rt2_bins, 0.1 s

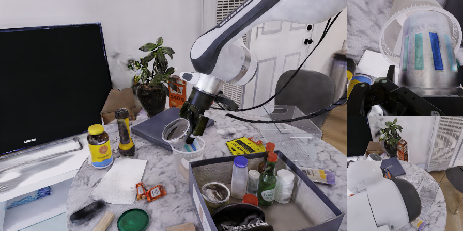R 717 126 170, 18 40 -90, -89 46 2, 87. Camera 258 600 572, 65 -62 -44, -70 -72 -3

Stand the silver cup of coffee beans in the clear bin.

0 128 128 128 128 128 128 1
